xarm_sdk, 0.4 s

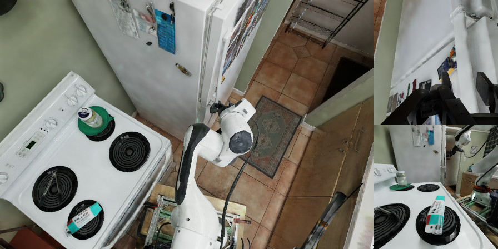R 522 6 379, 71 14 -69, -21 98 -1, 38. Camera 101 75 1159, 34 8 -94, 23 -97 0
arm.set_servo_cartesian([521.9, 6.3, 378.9, -179.0, 46.3, -167.4])
arm.set_gripper_position(367)

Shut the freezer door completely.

arm.set_servo_cartesian([499.5, -2.6, 363.9, -179.9, 39.0, -168.2])
arm.set_gripper_position(850)
